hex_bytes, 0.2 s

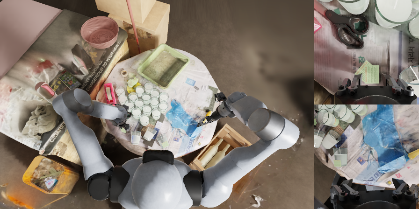R 294 1119 393, -36 93 -8, 84 36 40, 89. L -205 1333 429, 0 100 0, 92 0 -39, 44. Camera 1347, 2 91 42, 100 -2 0

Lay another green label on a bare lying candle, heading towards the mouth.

8008008008008008000008078067F8800800800818
